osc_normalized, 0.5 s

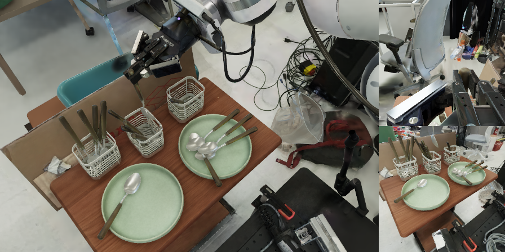R 660 56 327, -3 97 -25, 100 3 -3, 15. Camera 236 252 822, 42 -35 -84, -64 -77 0

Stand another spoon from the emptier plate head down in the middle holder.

[0.007, -0.005, -0.122, 0.037, -0.006, -0.013, 0.99]
